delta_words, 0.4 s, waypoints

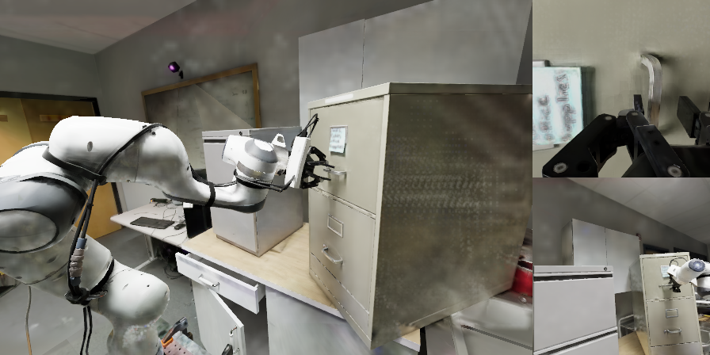R 196 158 690, 90 31 29, -29 95 -11, 39. Camera 690, -1 23 97, 100 5 0

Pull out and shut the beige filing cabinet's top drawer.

R right 5 up 4 away 5 tipaway 1 tipright 1 open 1
